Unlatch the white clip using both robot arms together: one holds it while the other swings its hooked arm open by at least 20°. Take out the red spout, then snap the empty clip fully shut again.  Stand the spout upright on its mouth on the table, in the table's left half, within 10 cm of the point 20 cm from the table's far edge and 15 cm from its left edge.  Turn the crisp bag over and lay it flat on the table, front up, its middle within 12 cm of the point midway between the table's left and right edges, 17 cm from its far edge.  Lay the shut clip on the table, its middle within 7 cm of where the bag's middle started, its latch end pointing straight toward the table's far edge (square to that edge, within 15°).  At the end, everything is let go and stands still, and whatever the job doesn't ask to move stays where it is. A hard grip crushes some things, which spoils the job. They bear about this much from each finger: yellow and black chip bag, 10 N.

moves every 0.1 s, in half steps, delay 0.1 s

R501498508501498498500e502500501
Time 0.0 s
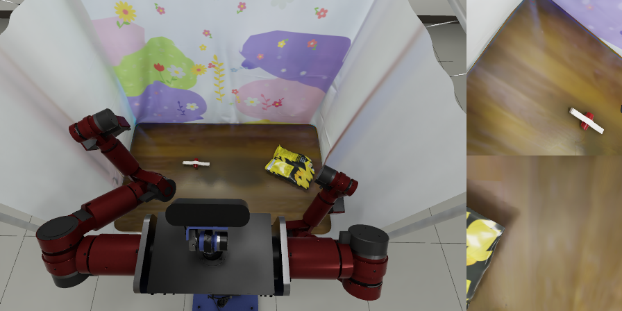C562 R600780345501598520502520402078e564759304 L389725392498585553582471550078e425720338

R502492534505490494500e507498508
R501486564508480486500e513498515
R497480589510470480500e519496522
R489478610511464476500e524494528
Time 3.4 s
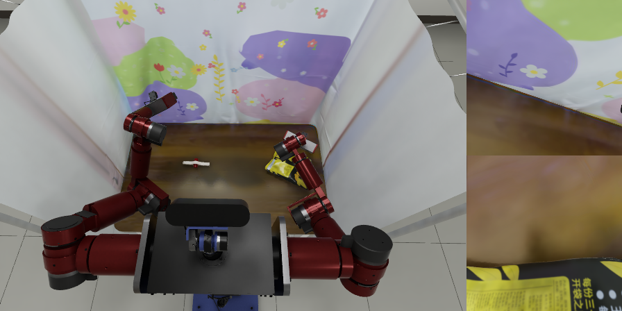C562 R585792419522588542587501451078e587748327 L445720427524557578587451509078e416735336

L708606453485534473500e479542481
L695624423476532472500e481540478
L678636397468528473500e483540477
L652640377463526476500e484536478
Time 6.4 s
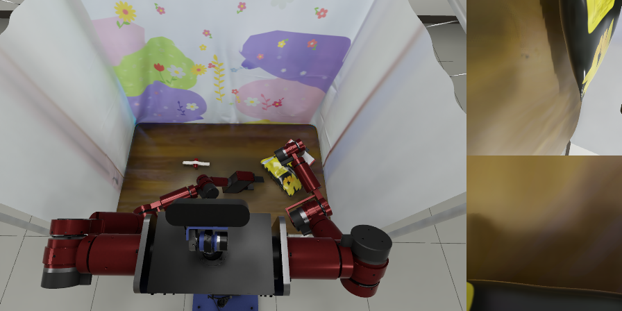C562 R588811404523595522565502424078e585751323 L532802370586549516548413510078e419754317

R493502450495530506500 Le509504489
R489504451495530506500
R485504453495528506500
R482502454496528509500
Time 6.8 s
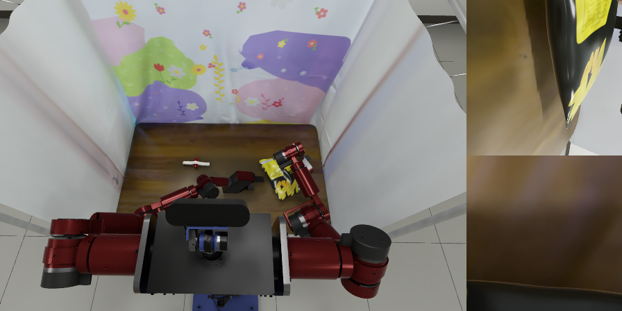C562 R586811394522597513545501411078e583754319 L532802370586548516548413509078e420754316

R481502453496530509500
R478502456497530508500
R476502459498528509500
R473504459498528509500
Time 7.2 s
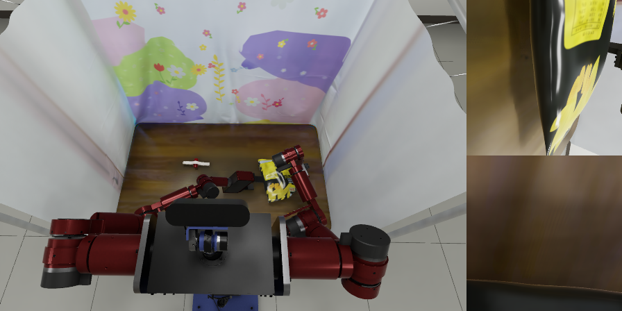C562 R582811384518598506524501403078e580756315 L532802370586549516548413509078e420754316

R473504459498528509500
R479502471498518506500
R488502483498510503500
R493500492
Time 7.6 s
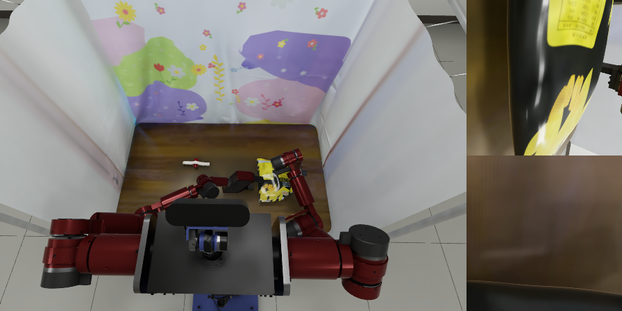C562 R578812378514599502509501400078e577758312 L532802370586549516548413509078e420754316

hold
hold
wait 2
L498500506
L497502510
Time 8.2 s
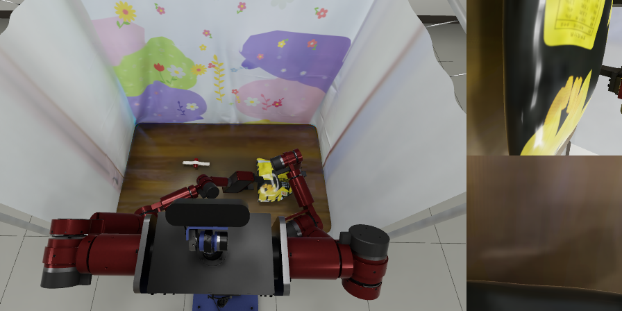C562 R577812378514599502508500400078e577758312 L532802371586549516548413509078e420753317

L497502520503500500500
R496500499 L495504526
R487500497500500503500 L496502522
R481502495501500506500 L496500515
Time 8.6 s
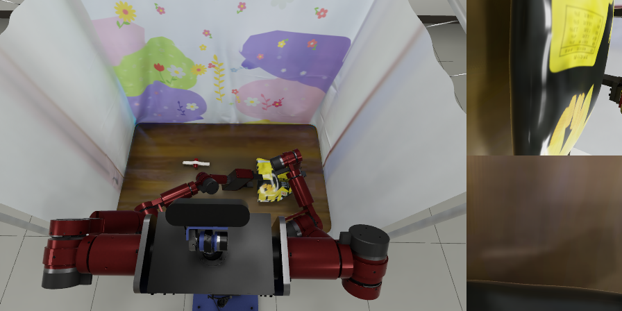C562 R576812377513599502508501400078e576758312 L531803375586548516547412508078e420751320

R476502495500500507500 L498500506
R474502495498500506500
R475500496499500504500
R475500496501500506500 L500498500
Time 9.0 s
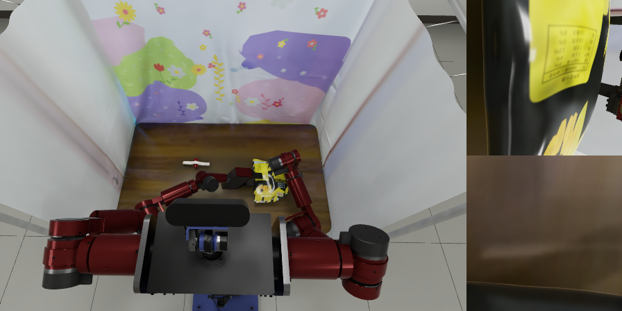C562 R571812376509600501508501400078e574758311 L531803375586548516547412508078e420750321

R474502495500500507500 L499494502501502496500
R474502495498500506500 L497492500502502491500
R471500495500498507500 L496490502501500488500
R472500497500500507500 L496492499501500488500
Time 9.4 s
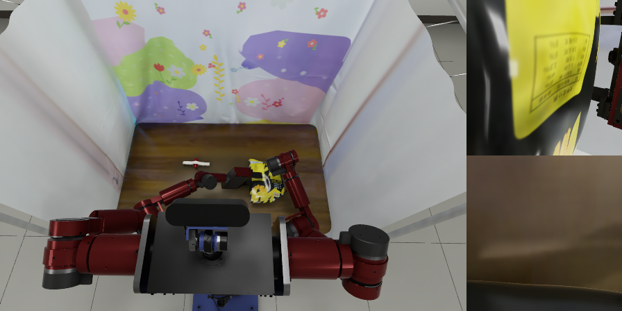C562 R565812375504600501508501400078e572758310 L530801375589543516542410507078e419751321

R475502496 L496494499500498493500
R478500496499500504500 L497496500501498496500
R482500497 L498498499500500497495
R491500498500500503500 L498498499500500497495e491498508
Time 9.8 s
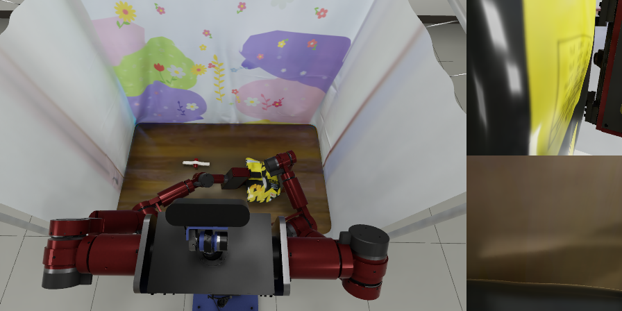C562 R561812374501600500508500400078e571758310 L530800375591539517538408507075e418752320

R496500499 L500498500501500498495e491498508
L497500500502502501495
L499498502500500500495
R498500499 L499498502501500498495
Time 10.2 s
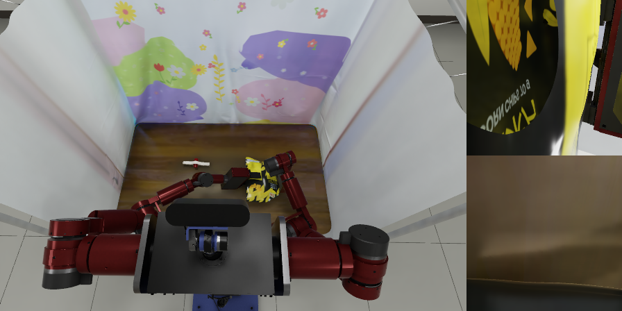C562 R560812374500600500508500400078e570758310 L530800376591538517538408506069e417752321

R497500500 L500498497500500497495
Re510502503 L500498500498500499495
R498500499e513502503 L500498500500500500495
L499496502501500498495
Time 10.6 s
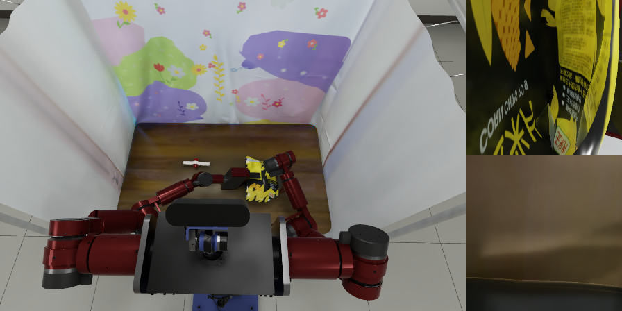C562 R560812374500600501508501400078e571758310 L530799376591538517537407506062e417752321

L498500499500500500495
L500500500500500500495
L501500498500500500495
L500498503500500500495
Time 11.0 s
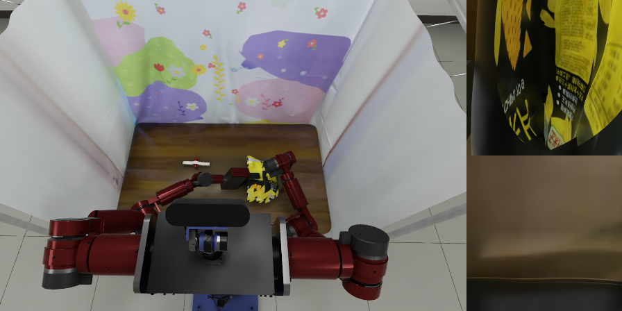C562 R560812374500600500508500400078e571758310 L530799376591537517537407506056e416752321

L498500499500500500495
L500498500500500500495
L500502497500500500495
L500500503500500500495
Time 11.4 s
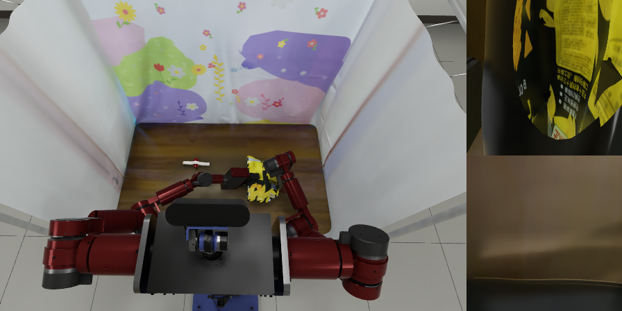C562 R560812374500600500508500400078e572758310 L530799376591537517537407506050e416752321

L501500498500500500495
L502498501500500500495
L500502497500500500495
L499498502500500500495
